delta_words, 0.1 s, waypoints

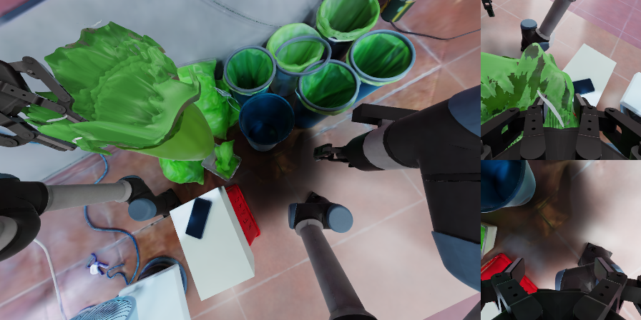R 226 407 54, 0 100 0, 98 0 -22, 85. L -304 184 77, 48 75 -46, -53 -18 -83, 33. Camera 895, -11 98 14, 99 11 0

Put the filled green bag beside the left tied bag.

R right 0 tipaway 0 L left 101 up 2 near 80 tipnear 1 cw 7 tipright 2 close 33
